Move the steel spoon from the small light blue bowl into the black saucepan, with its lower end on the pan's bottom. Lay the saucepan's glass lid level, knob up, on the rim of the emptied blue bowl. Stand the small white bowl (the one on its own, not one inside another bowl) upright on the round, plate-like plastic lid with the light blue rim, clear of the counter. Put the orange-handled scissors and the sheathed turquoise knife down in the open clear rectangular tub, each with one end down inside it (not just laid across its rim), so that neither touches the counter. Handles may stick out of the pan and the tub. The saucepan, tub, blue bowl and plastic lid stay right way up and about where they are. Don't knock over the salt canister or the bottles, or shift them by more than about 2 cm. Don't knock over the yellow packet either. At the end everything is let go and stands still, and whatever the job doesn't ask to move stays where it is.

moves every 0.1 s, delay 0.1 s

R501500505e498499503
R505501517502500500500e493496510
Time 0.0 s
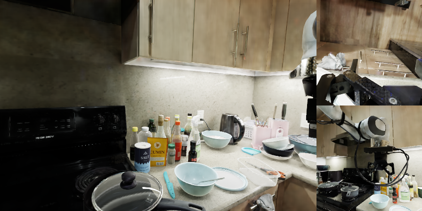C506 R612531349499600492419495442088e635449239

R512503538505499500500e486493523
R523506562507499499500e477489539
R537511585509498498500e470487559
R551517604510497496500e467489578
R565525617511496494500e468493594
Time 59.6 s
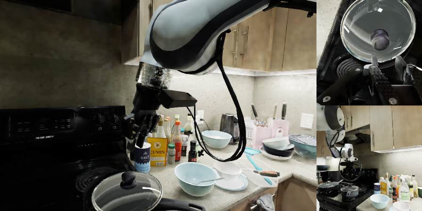C506 R482537345475596512444496417033e599452277

R506500504504499498500
R507502507503500498500
R505502505503499498500
R504502502503499498500
R503502500503499498500
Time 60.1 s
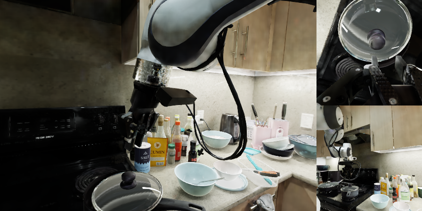C506 R483537346477596514444498417033e599452276

R502502499
R501501499
hold
hold
hold
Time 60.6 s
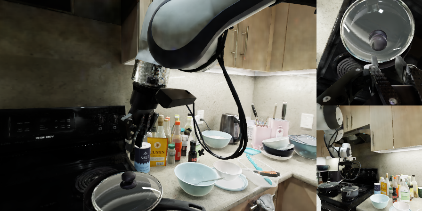C506 R483538346478596515445500417033e599451276

hold
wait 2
R499509501504500507531
R497518502508500513531
R497527503511500517528
R499532503512500519519
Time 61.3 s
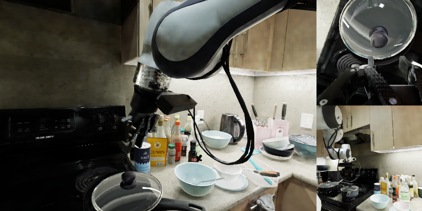C506 R481542347467592522445500417058e600451275

R499535503510500516511
R499534504508500513500
R499524504506500509500
R494522505503500506500
R491520506502500504500
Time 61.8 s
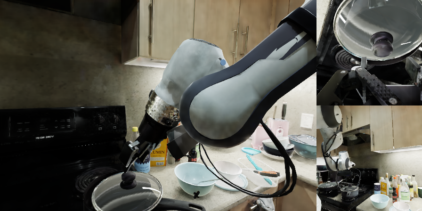C506 R482553347456585530445501417064e600451276

R489520506501500504500
R488518506500500504500
R489517505500500503500
R489515505
R489513505
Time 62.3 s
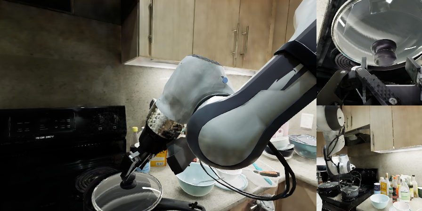C506 R481558348455584531444502417064e598453279

R488512505
R488512506
R488510506
R488508506
R488505506
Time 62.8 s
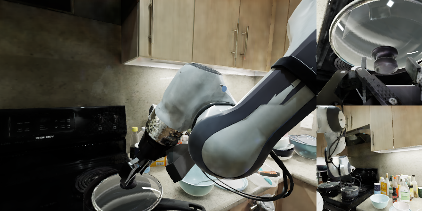C506 R481561348456584531444502417064e596454280

R488503506
R488502506
R488501506
R490502506
R493502505
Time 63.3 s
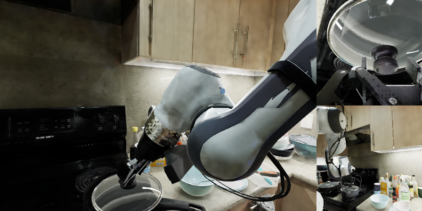C506 R479562349454583531444501417064e595454281

R496502503
hold
hold
R501498499
R502498499
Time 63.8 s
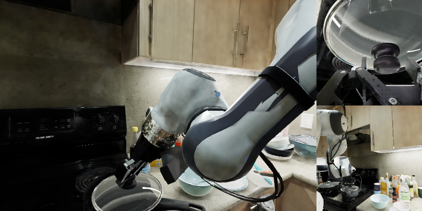C506 R478563350453583531445500417064e594455283

R502498499
R502499499
R502499499
R502499499
R502499499
R502499499
R502499499500500500460
R502499499500500500460
R502499499500500500460
R502499499500500500460
R502499499500500500460
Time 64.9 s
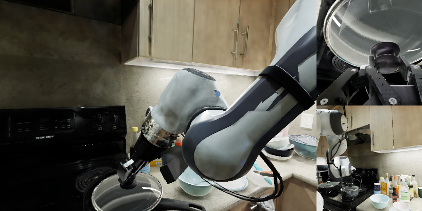C506 R478562350453583531445500417035e594455283

R502500499499500500465
R502500499499500500465
R502500499499500500465
R502500499
R502500499
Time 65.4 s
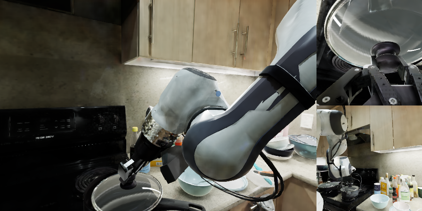C506 R478562350453583531444500417035e594455283

hold
hold
R500485500
R499469501
R499469501
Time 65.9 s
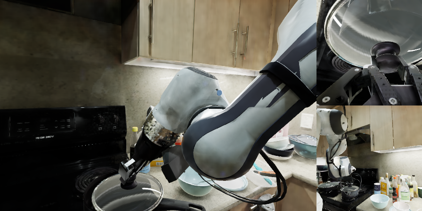C506 R478561349453583530444498417035e595455282

R499473502
R498482503
R498490504
R498494504
R497494504
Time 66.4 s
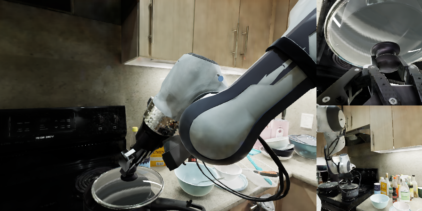C506 R479556349453583530444499417035e597453280

R497494504
R496494503
R496495503
R497497502
R498499501
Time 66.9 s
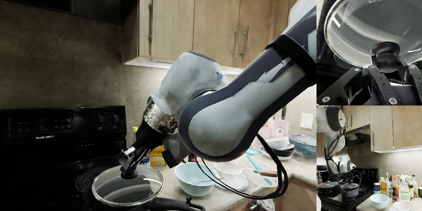C506 R478554350453583531444499417035e597453280

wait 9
R493498507
R487495515
R479491525500501500490
R474490532
R469491539500502500490
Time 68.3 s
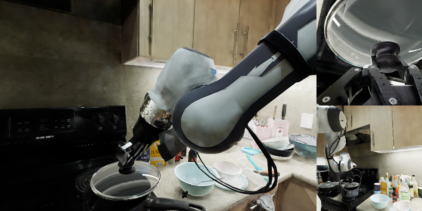C506 R475551354454583531444499417035e596454282

R467492543
R468494541501502500490
R466496541
R464498542
R462499543501502500490
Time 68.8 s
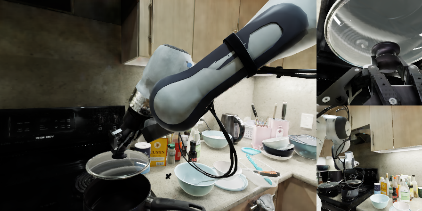C506 R466547367454583531442499419035e590460290

R470500534
R469502535
R468503537502501499490
R464503542502502499490
R470503534
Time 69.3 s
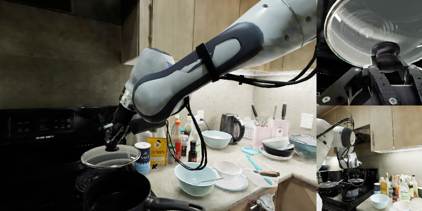C506 R457547378455584532440498420035e583468297

R468506536503501500490
R467509538503501499490
R464510543503502499490
R463518543503502500490
R463526542503502500490
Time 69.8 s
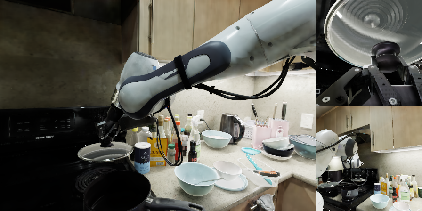C506 R448550391456584532438498422035e574482305

R470535534503501500490
R475539527503501500490
R482541519504500500490
R487539513504500500490
R490537510504500500490
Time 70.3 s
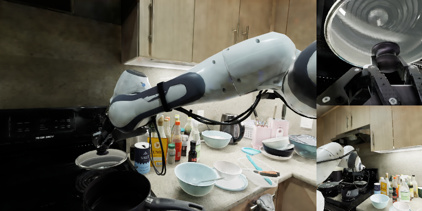C506 R443563397457585531437497422035e568495309

R490535508505500501490
R491524508505500501490
R492522507505500501490
R492519506505500501490
R492518506505500501490
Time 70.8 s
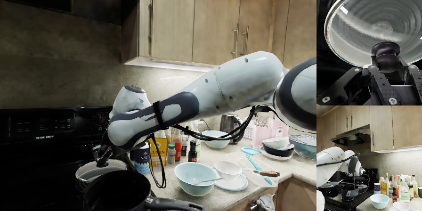C506 R443574397458585531438497422035e566501311

R493517506505501501490
R493515506505501502490
R493512506505501502490
R493508506504501502490
R493507505504501501490
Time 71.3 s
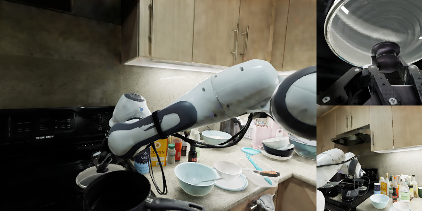C506 R443580398457585531438498422035e565504311

R493507505504501501490
R493508505504501501490
R494509505504501501490
R494507505504501501490
R494504505505501502490
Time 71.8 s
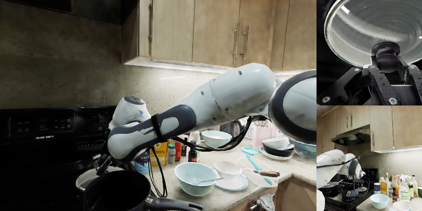C506 R442582398458585531438498422035e565506311

R494502505505501502490
R494502505504501501490
R495502504504501501490
R495502504504501501490
R495502503503501501490
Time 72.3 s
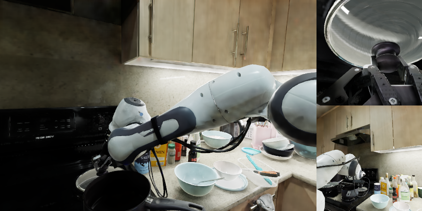C506 R442583398457584533438499421035e564506311

R496501502
R497500502
R499499502
R500499502
hold
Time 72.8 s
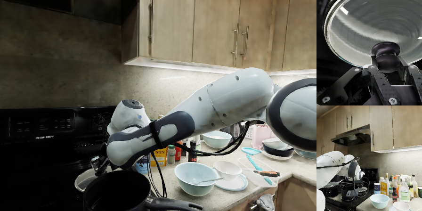C506 R441583399457583535437500422035e564508311

hold
hold
hold
R501500499500500500521
R501500499500500500521
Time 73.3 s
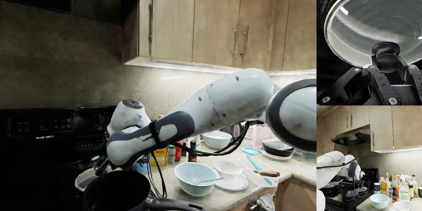C506 R441583399457583535437500422035e564507311

R505485496500500500521
R510471493500500499514
R515459491499500499506
R521452488
R522467487497500497500
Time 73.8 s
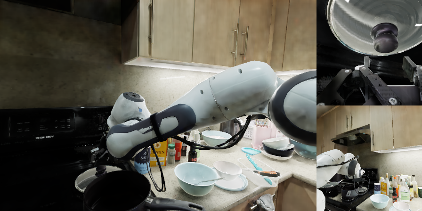C506 R439571400454580538437500422056e565504310

R522486486496500496500
R519502485495499495500
R516511485495499496500
R514512487495499496500
R512510488496499497500
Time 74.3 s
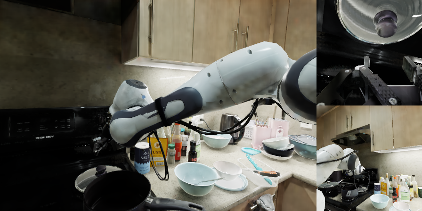C506 R442565400455581538437501423056e567496309

R511508489496499497500
R509508490497499497500
R507508491498499497500
R503507494
R501505497
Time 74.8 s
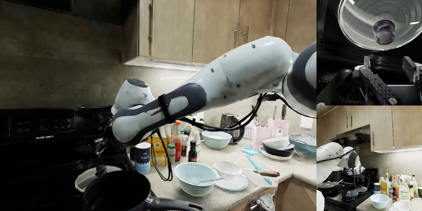C506 R445566397457583535437500422056e569494309

R499503500
R498501501
R498499502
R498499502
R498499502
R498499502
R498499502
R498499502
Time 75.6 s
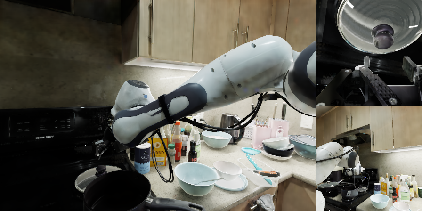C506 R445567396457583535437500422056e569493309

R498499502
R498500502
R498500502
R499501502
R499502501
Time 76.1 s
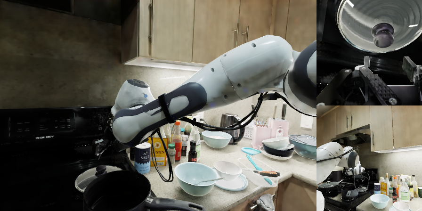C506 R445567397457583535437500422056e569493309

R509502506499500498500e503498501
R539503517498500493500e513485503
R582502530496500485500e529467504
R633499537493500477500e548447502
R614495525493500482500e544449499
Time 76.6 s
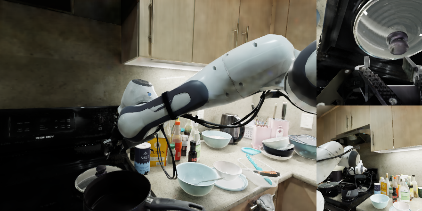C506 R461569405467589532438505422056e573490310

R643492512489500479500e555437490
R602495494491500485500e540450486
R632497482487499482500e549442477
R655496469483499482500e556438469
R626497470486499486500e547449472
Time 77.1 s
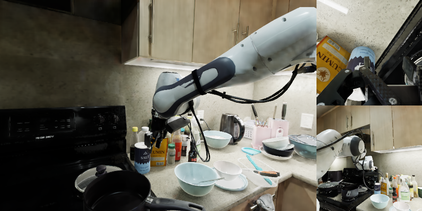C506 R506567411488597519440508421056e588475309

R631493461485500488500e549449466
R616494452485500491500e543455463
R593497451487500493500e535463465
R561498462492500496500e524474472
R532499472496500498500
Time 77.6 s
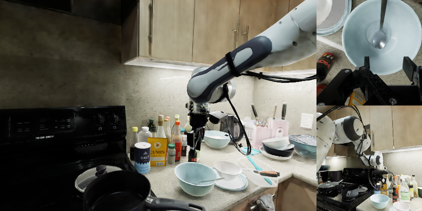C506 R545565402499600501440500420056e601463302

R514501480
R508502485
R507503488
R506502490
R505500492
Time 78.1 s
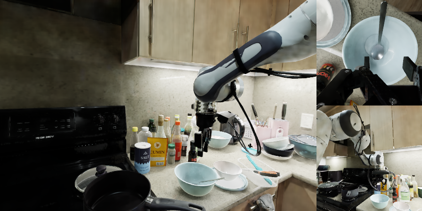C506 R548566398500600499441499420056e603460299

R504499495
R502499498
hold
R500501503
R499501504
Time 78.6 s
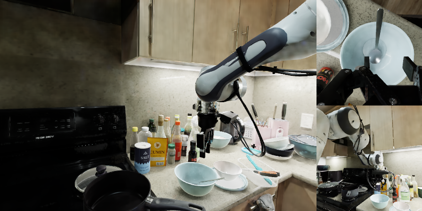C506 R549565396500600499441499419056e604459298

R500501504
R500501503
R499501502
R499502502
R499502502
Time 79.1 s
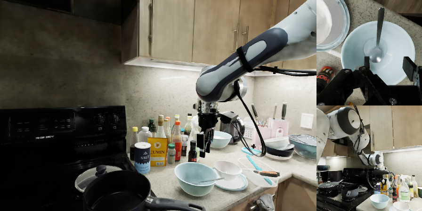C506 R549565397499600500440499420056e604459298

R500502502
R500502502
R500517501500500499478
R500532501500499499478
R500539501500499499481
R500546501500499499491
R500546501
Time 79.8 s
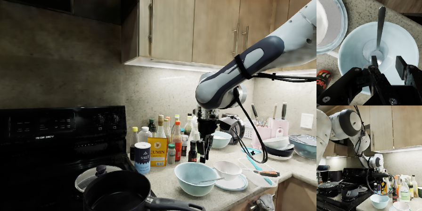C506 R549574396499600499440499420034e603461300

R501534501
R501530501501498498500
R501526502
R501519502
R500519501
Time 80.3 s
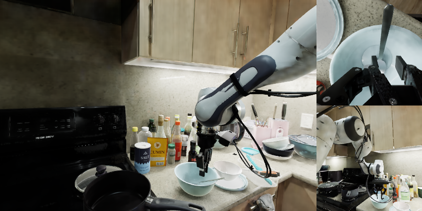C506 R549587396499600499441499419034e601464305

R500518501
R500517501
R501515501
R501513501
R501511501
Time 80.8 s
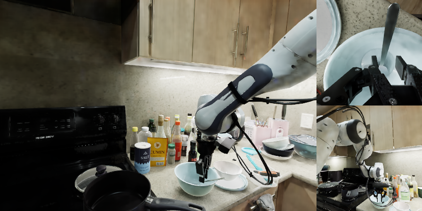C506 R549593396499600499441499419034e600467307

R501511501
R501511501
R501510501
R501508502
R501505502
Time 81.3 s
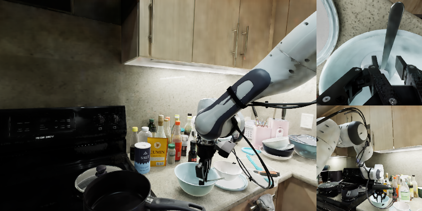C506 R549596396499600499441499419034e600468308

R501502502
R501501502
R501501502
hold
hold
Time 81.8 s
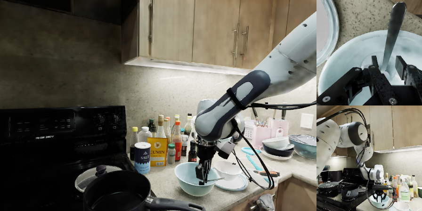C506 R549596396500600499442499419034e600468309

hold
hold
hold
hold
hold
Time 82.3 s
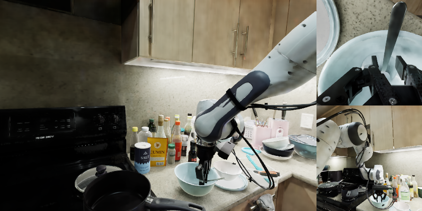C506 R549596396501600500442500419034e599468309

hold
hold
R499499501500500501466
R499499501500500501466
R499500501500500501469
R500500500500500500479
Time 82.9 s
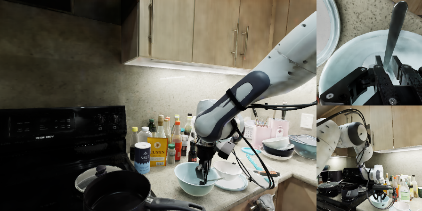C506 R549596396500600500442500419012e599468309

R500500500499500500488
R500500500499500500491
R500500500499500500491
R500500499499500500491
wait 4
R500482499
R500465499
R500448499
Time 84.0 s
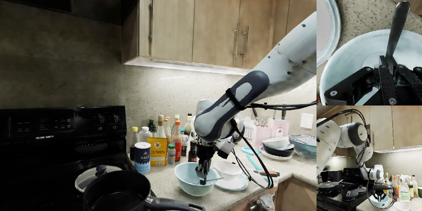C506 R549595397501600500442500419009e599467308

R500437498
R500431495
R500431493
R500451491
R500470491
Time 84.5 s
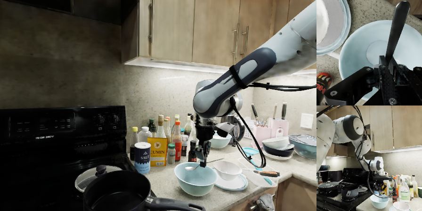C506 R549573399502600500441502419009e601463303

R500487491
R500496492
R500498493
R500498493
R501498494
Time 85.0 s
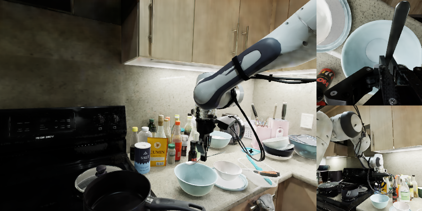C506 R548571398501600500441500419009e602461300

R502498495
R502497496
R502497496
R501497497
R501498498
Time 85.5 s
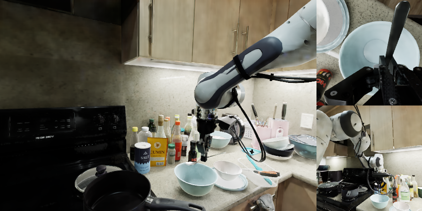C506 R549570397500600499442500419009e603460300

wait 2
R499501502
R499501502
R499501502
R499501502
R499501502
R499501502
R499501502
R488497494
R476492485
